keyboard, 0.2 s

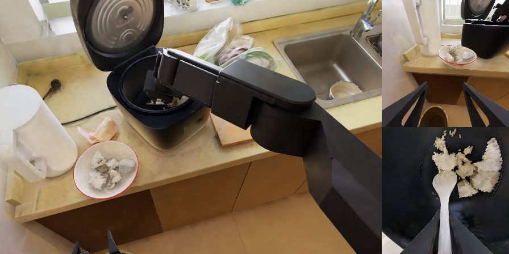R -95 626 512, -29 95 8, 96 29 -5, 15. L -227 683 138, -33 24 91, 94 0 34, 70. Camera 773, 0 83 56, 100 0 0

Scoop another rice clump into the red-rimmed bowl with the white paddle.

R> d1 r5 w2 i2 e4 x15
